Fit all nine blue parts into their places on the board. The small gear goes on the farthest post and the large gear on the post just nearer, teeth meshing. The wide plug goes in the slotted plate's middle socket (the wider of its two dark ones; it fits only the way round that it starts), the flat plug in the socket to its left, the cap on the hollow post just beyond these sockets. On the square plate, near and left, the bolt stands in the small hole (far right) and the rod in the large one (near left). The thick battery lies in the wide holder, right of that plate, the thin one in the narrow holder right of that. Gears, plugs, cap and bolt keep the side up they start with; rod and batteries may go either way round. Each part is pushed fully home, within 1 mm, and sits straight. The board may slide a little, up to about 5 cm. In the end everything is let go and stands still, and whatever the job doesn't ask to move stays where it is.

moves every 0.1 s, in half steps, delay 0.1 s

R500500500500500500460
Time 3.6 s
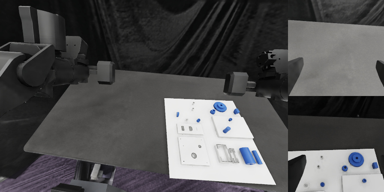C550 R581569325508564576599500490086 L459567338511562578599498487086

R500500500500500500460
R500500500500500500460
R500500500500500500475
hold
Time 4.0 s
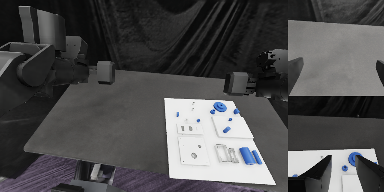C550 R581570325508564576599500490027 L459567338511562578599498488086

hold
hold
hold
R495508505498500501500
R481528518488498505500
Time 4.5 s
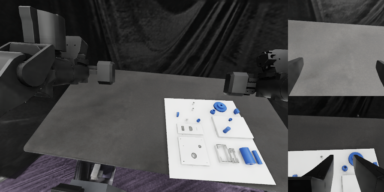C550 R581570325508564576599500490022 L459567338511562578599498488086

R460556535477494508500
R441586544466492512500
R422608546458492512500
R411622539452492508500
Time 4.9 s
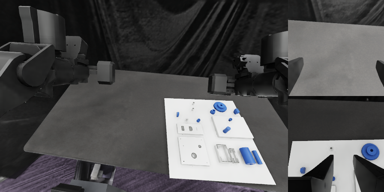C550 R572583332501577563600504493022 L459567338511562578599498488086

R402632526451492504500
R401634513452494500500
R409626501455494497500
R424606490462496494500
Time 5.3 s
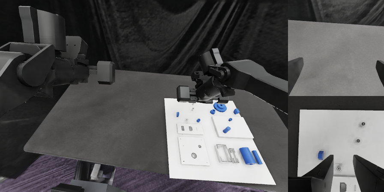C550 R553609336497594534600504497022 L459567338511562578599498488086

R443584487470496494500
R465550491483498495500
R486520496494500498500
hold
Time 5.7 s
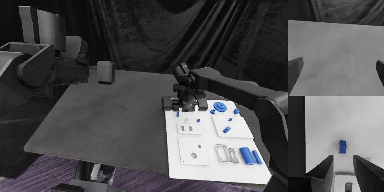C550 R543624334500599517600500498022 L459567338511562578599498488086

hold
hold
hold
R502508507500508500500
R503516511500516500500
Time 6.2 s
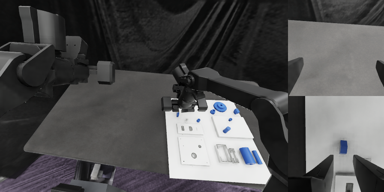C550 R543624334500599517600500498022 L459567338511562578599498488086

R503520513500520500500
R500514506500512500500
R499512502
R500516500
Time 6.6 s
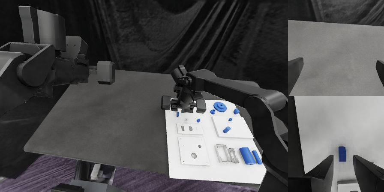C550 R543627335502599517599500487022 L459567338511562578599498488086

R499518502
R500516500
R500514500
R500510500500498500477
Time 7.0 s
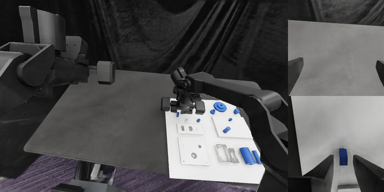C550 R543630335502599517599500487022 L459567338511562578599498488086

R500504500500498500477
R502500501500500500490
R500500500500500500494
R500502500500500500494
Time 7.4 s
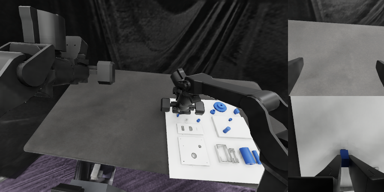C550 R543631336502599517599500488006 L459567338511562578599498488086

R500500500500500500494
R501488498
R500472500
R501468496
R500474492
R500488492
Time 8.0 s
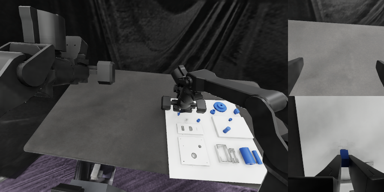C550 R543627335502599517599500488006 L459567338511562578599498488086

R501498496
hold
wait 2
R498500475497498495494
R501504418491496485494
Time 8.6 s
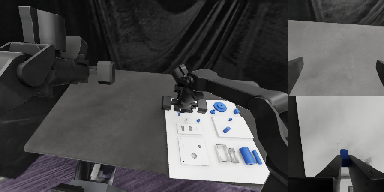C550 R543626334502599517599500488006 L459567338511562578599498488086

R508508374489492479494
R515510390491492479494
R509506449497496489494
R503498490
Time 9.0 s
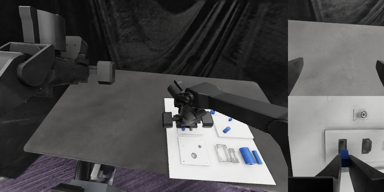C550 R545626314514598511599487494006 L459567338511562578599498488086

hold
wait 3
R500504506
R501510513
R502508509
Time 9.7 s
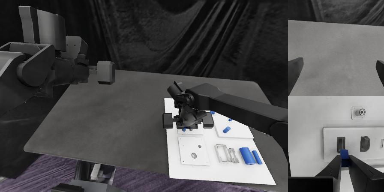C550 R545627315514598512599486493006 L459567338511562578599498488086

R500508508
R501508511
R499508510
R501508504
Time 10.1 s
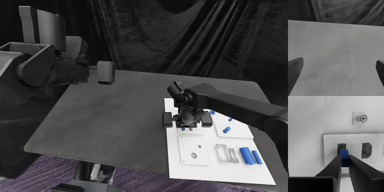C550 R545628317514598512599486493006 L459567338511562578599498488086

R500508500
R498506501
R491504502
R491502502
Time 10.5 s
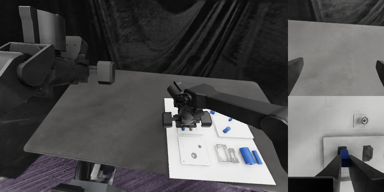C550 R545629317514598512599486493006 L459567338511562578599498488086

R491502502
R493502502
R494502500501500504494
R496502501502500509494
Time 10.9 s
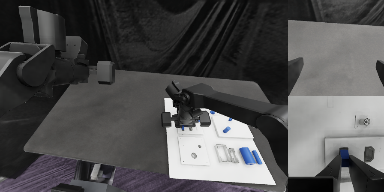C550 R545629317516598512599485493006 L459567338511562578599498488086

R498504499505500514494
R501504498506498516494
R500504500506498510494
R500504500504498509494
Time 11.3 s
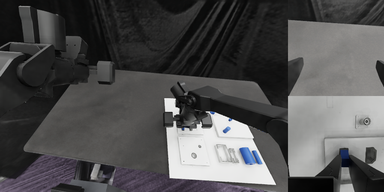C550 R545630317508599515599493492006 L459567338511562578599498488086

R502504499504498509494
R502506499503498511494
R502506499502500507494
R505508497
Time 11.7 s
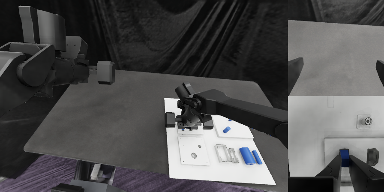C550 R545631317501599517600500493006 L459567338511562578599498488086

R502508499
R502504499
R501504498
R501504498
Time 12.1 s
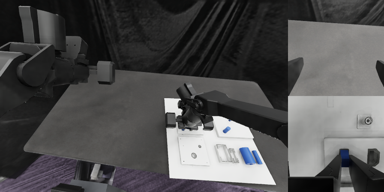C550 R546631317500598518600501492006 L459567338511562578599498488086

R501504498
R501504498
R501504498
R502504499
R501504498
R500502500500500500514
R500498500500500500511
R500500500500500500510
hold
R502482501
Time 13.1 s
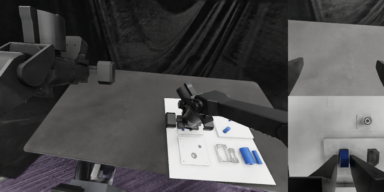C550 R546631317500598518600501492015 L459567338511562578599498488086

R501464496
R504464501500500500513
R507476504500500500513
R505488503
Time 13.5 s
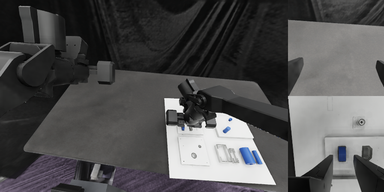C550 R546626317500598518600501492027 L459567338511562578599498488086

R502494501
hold
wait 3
R511502507
R539502523501494498500
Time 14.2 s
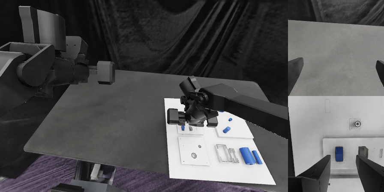C550 R547625318500598518600501492029 L459567338511562578599498488086

R575504538501488498500
R596504544501484498500
R593504539501486498500
R566502524501490498500
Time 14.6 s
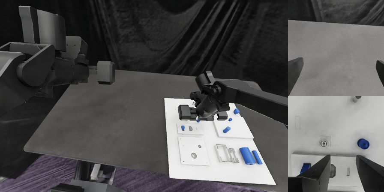C550 R562625325499598518600501500029 L459567338511562578599498488086

R528502510
R506502502
hold
hold
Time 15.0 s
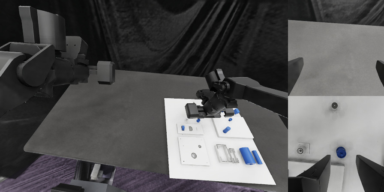C550 R568626327499598518600500503029 L459567338511562578599498488086

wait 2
R499510502
R499520502
R498526501
R498524499
R500522500
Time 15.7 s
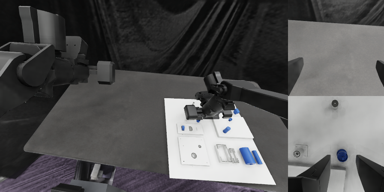C550 R567629327499598518600500503029 L459567338511562578599498488086

R502520501
R500516500
R500508500500500500470
R500502500500500500470
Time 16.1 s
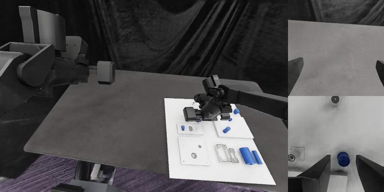C550 R567633327499598518600500503022 L459567338511562578599498488086

R499500502500500500486
R499500502500500500490
R500500500500500500490
R501500498500500500490
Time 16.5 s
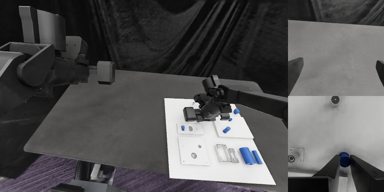C550 R567633327499598518600500503010 L459567338511562578599498488086

R501486498
R501472498
R492462500
R484462500
R488478499
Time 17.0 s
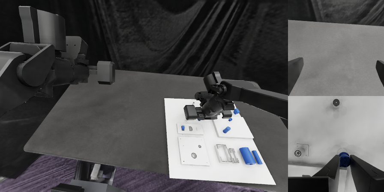C550 R566628327499598518600500503010 L459567338511562578599498488086

R498492501
R504498501
hold
hold
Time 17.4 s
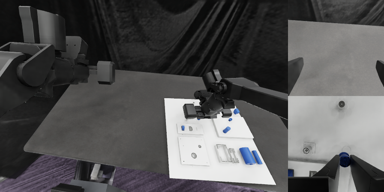C550 R565626327499598518600501503010 L459567338511562578599498488086

hold
R476500498498490508490
R429502487496472524490
R417500484497468528490
R453500490500482516490
R490500497
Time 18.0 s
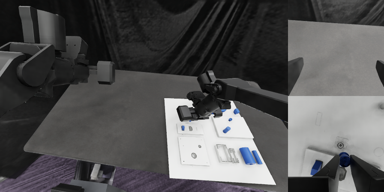C550 R554626324483598514597514518010 L459567338511562578599498488086

hold
hold
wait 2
R500504506
R497506510
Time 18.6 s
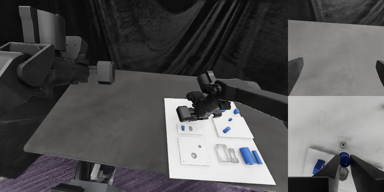C550 R554626325483597515597514519010 L459567338511562578599498488086

R497506512
R497506510
R497506510
R497506510
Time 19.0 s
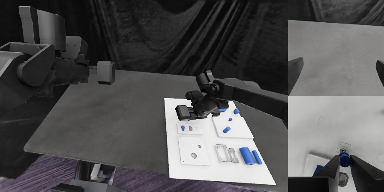C550 R554628326483597515597514518010 L459567338511562578599498488086

R498504508
R499506504
R499508502
R496508499
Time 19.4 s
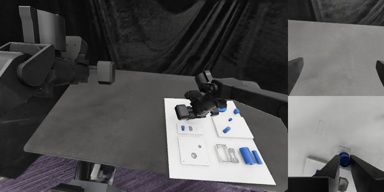C550 R553629328483597515597514519010 L459567338511562578599498488086

R494506498
R492504498
R492502498
R494502498499500498490
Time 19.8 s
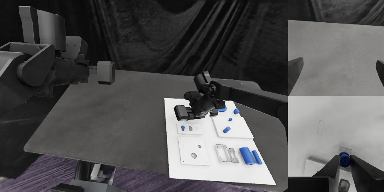C550 R553629328484597515597514518010 L459567338511562578599498488086

R496504499500500494491
R496502499503500490491
R498504499503500488491
R500504500502498486491
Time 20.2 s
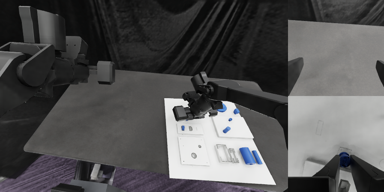C550 R553630328489598516598508518009 L459567338511562578599498488086

R502504501502500484491
R500504500501500490491
R502506499
R502504499
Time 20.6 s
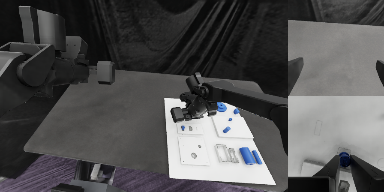C550 R552630328497598518598500518009 L459567338511562578599498488086

hold
R501504498
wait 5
R500502500500500500514
R500500500500500500512
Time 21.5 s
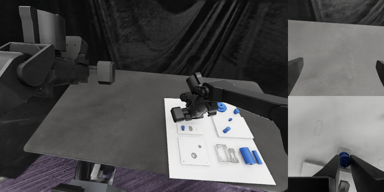C550 R552630328496598518598501518010 L459567338511562578599498488086

R501500498500500500511
hold
R500478500
R500456500
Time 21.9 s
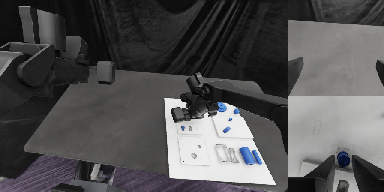C550 R553630328496598518598500518020 L459567338511562578599498488086

R504458501500500500507
R510474501500500500507
R506488502
R502496501
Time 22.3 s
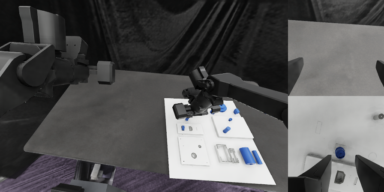C550 R554623328496598518598500518027 L459567338511562578599498488086

hold
hold
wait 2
R513500507
R547498525500504500500
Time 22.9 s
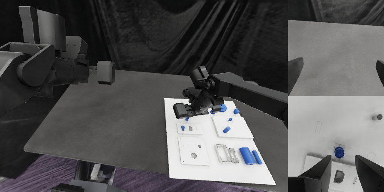C550 R554623328496598518598501518027 L459567338511562578599498488086

R594498545499508498500
R637500555499512498500
R671502551498514499500
R691504536500514500500
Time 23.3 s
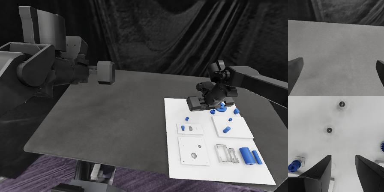C550 R574623337498598517599500511027 L459567338511562578599498488086

R696504517500514500500
R678506499501512498500
R641508490501510498500
R589506490
